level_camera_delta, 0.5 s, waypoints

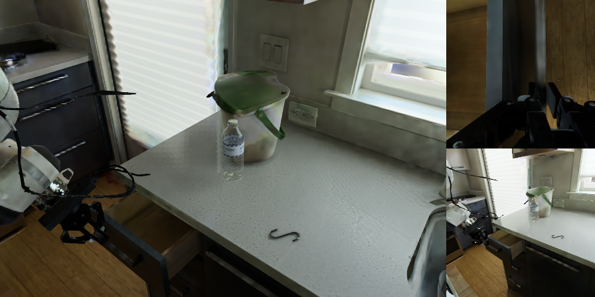R -331 707 634, 55 83 -1, -59 38 -71, 13. Camera 638, 0 55 84, 100 0 0

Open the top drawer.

R488502486497498504487
